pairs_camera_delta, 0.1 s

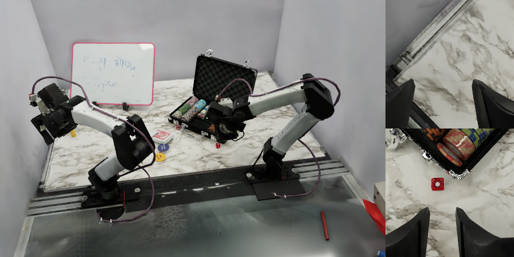R 119 34 1307, -13 8 99, 98 -13 14, 27. L -494 29 1172, -62 25 74, 57 -51 64, 61. Camera 928, 0 -78 -63

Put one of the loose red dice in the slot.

R: position x=-1 y=+1 z=+3 grip=-1 | L: position x=+0 y=+0 z=+0 rotation rx=+0.0 ry=+0.1 rz=+0.0 grip=+1
